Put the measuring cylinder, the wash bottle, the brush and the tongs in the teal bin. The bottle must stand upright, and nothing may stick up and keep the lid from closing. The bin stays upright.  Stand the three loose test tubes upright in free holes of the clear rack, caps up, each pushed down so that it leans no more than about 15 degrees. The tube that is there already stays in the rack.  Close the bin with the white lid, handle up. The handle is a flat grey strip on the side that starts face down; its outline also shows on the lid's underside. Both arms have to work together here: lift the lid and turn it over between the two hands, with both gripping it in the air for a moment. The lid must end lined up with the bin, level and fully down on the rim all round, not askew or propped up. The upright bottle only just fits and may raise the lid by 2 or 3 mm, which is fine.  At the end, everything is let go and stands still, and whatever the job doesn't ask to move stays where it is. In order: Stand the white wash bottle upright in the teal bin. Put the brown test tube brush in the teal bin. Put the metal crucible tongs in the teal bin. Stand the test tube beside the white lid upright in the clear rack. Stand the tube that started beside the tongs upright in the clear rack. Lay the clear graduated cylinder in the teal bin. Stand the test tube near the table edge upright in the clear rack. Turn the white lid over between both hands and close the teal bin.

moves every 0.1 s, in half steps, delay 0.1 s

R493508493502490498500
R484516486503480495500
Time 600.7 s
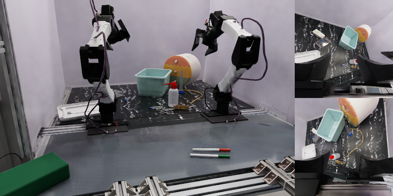C518 R577529583463553576592532522089 L462516552510530595588453505090

R474526475507466493494
R465526467513454492494
R461522465517448491492
R457518466521442491500
R453516468521440491500
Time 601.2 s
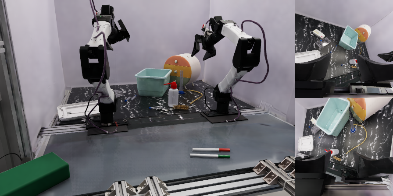C518 R573538576449556566586527544081 L462516552510530595588453505090

R451518469521438491500
R449518467521438491494
R450518465523438493494
R450518465523438493492
R452518464523438493500
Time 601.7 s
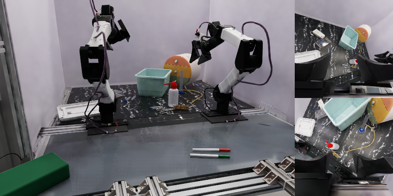C518 R566545570433556549568519571073 L462516552510530595588453505090

R450520463521438493500
R450524461521438493500
R450530459519438493500
R447534457520440495500
R446536459518444495500
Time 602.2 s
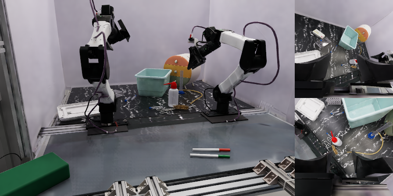C518 R558552562424558527540510591072 L462516552510530595588453505090

R448534465516452498500
R454528472514460500500
R463516485512472502500
R467514495510482503500
R470510500508488503500
